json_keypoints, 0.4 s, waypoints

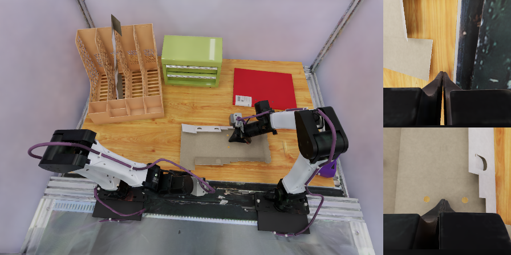R 257 -119 21, -6 83 -55, 100 8 1, 0. L 77 73 25, 46 -48 -75, -87 -5 -50, 0. Camera -197 22 895, 50 3 -87, 7 -100 0
{"right": {"points": [264.3, -219.5, 87.1, 247.1, -120.2, 21.1, 267.0, -118.7, 21.2]}, "left": {"points": [22.7, 130.5, 114.7, 68.7, 72.0, 20.1, 86.0, 73.1, 30.0]}}

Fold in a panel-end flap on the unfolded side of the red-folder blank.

{"right": {"points": [261.4, -220.8, 82.8, 243.2, -123.2, 14.6, 263.2, -121.8, 14.2]}, "left": {"points": [24.1, 128.0, 112.4, 73.5, 68.5, 20.1, 90.5, 69.7, 30.6]}}
